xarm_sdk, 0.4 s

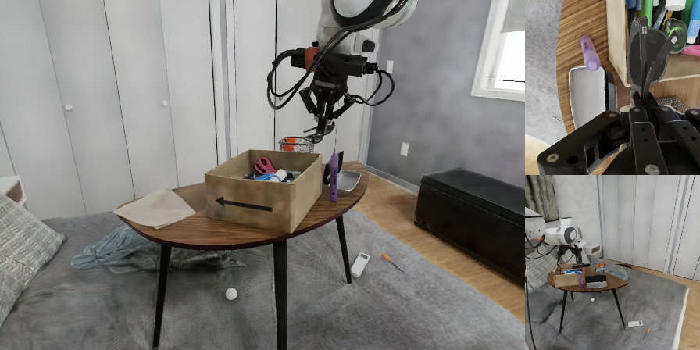R 596 107 175, 21 -3 -98, 83 53 16, 7. Camera 32 614 304, 82 -49 -31, -52 -85 -3
arm.set_servo_cartesian([596.1, 107.4, 174.8, 170.6, 7.6, 121.4])
arm.set_gripper_position(69)

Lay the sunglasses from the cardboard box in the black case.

arm.set_servo_cartesian([600.6, 50.5, 174.5, 168.9, 3.3, 123.8])
arm.set_gripper_position(0)
